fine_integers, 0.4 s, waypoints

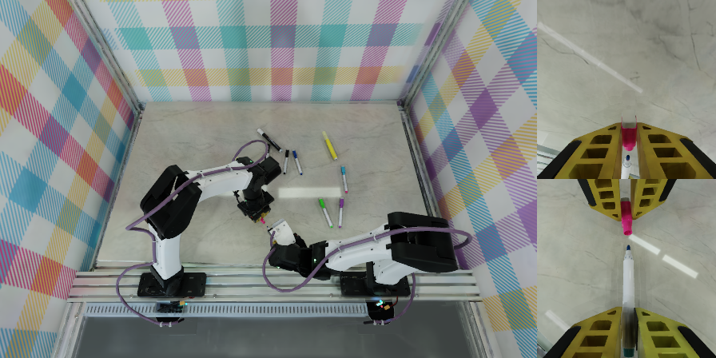R 125 -19 42, 59 39 -71, 56 -83 1, 8. L 212 42 41, -16 -11 -98, 62 -78 -1, 10. Camera -169 1 952, 50 1 -87, 0 -100 -1
12452,-1946,4201,-25960,-8063,-10829,837,21156,4166,4060,29002,10184,-2858,984

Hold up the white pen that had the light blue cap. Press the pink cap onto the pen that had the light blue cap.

12441,-2039,4141,-26005,-8100,-10814,0,20740,3871,4137,29077,9985,-2860,0
